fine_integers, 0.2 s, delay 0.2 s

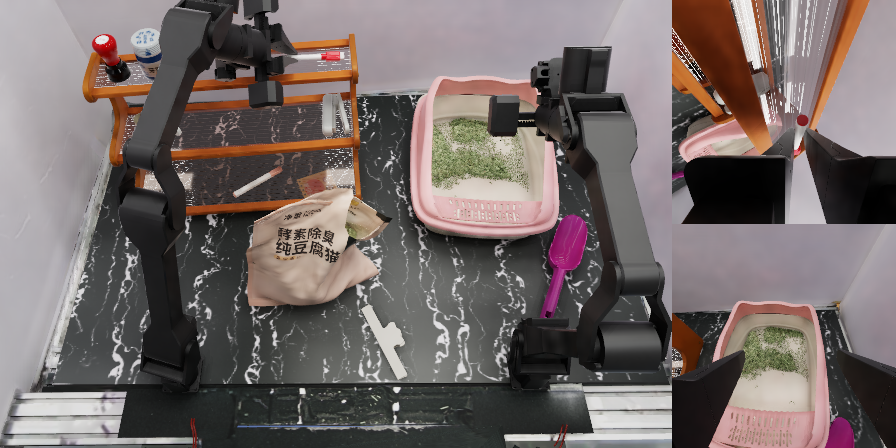R 353 -313 291, 78 -2 -62, -2 -100 0, 86. L 466 96 319, 50 -56 -66, 81 2 59, 7. Camera -270 -11 951, 53 4 -85, 0 -100 -4
35266,-31335,29141,28205,-269,13613,8600,46631,9560,31857,17564,14668,298,707

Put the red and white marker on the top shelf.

35265,-31334,29147,28197,-267,13643,8600,46699,9788,31760,17531,14829,419,0
